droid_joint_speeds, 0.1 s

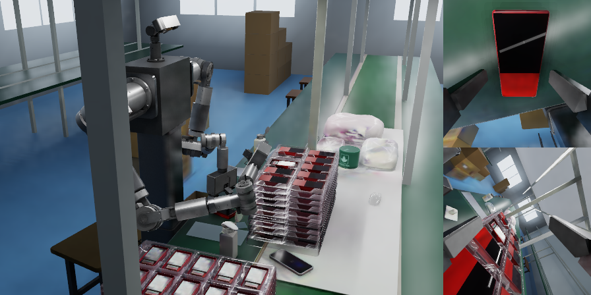R joints 131 -79 -118 -68 116 74 -141, 430 -3 354, -9 99 5, 47 0 88, 80. L joints -83 -102 157 -110 12 118 -41, 232 108 43, -2 0 -100, -34 -94 1, 76. Camera 857 -1616 978, -32 88 -34, 94 34 0

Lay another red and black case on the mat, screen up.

[0.00, 0.00, 0.00, 0.00, 0.00, 0.00, 0.00, 0.00, -0.07, -0.23, 0.09, -0.31, 0.07, 0.55, 0.03, 0.05]
